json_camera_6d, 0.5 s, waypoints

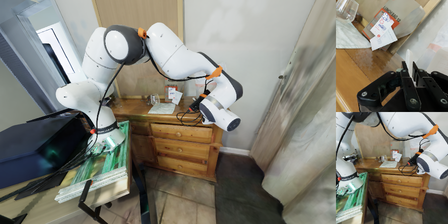R 205 -81 694, -18 -40 90, 71 -68 -16, 13. Camera 371, -10 -88 -46
{"arm": {"position": [0.205, -0.081, 0.694], "rotation": [-0.675, -0.613, -0.411, 0.714, -0.682, -0.156], "gripper": 0.013}}

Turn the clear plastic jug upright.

{"arm": {"position": [0.288, -0.109, 0.681], "rotation": [-0.963, 0.263, 0.053, -0.261, -0.872, -0.414], "gripper": 0.000}}
